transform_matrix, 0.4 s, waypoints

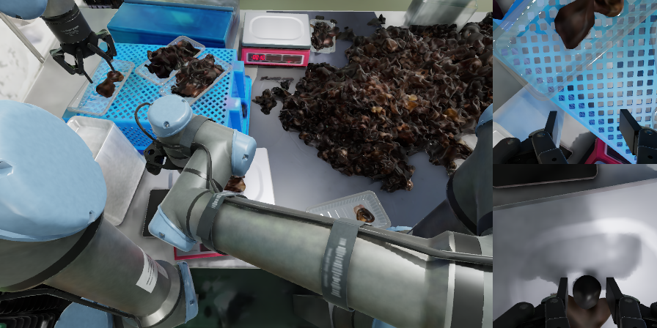R 342 136 127, 0 0 -100, 100 -5 0, 37. L 592 405 296, -1 0 -100, 64 -77 -1, 60. Camera 75 2 759, 46 0 -89, 1 -100 0
right matrix: 0.050 0.999 0.004 0.342 0.999 -0.050 0.001 0.136 0.001 0.004 -1.000 0.127; gripper: 0.037
left matrix: 0.771 0.637 -0.007 0.592 0.637 -0.771 0.003 0.405 -0.003 -0.007 -1.000 0.296; gripper: 0.060

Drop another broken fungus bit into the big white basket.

right matrix: 0.049 0.999 0.004 0.343 0.999 -0.049 0.000 0.135 0.001 0.004 -1.000 0.124; gripper: 0.000
left matrix: 0.770 0.638 -0.003 0.482 0.638 -0.770 0.005 0.345 0.001 -0.006 -1.000 0.300
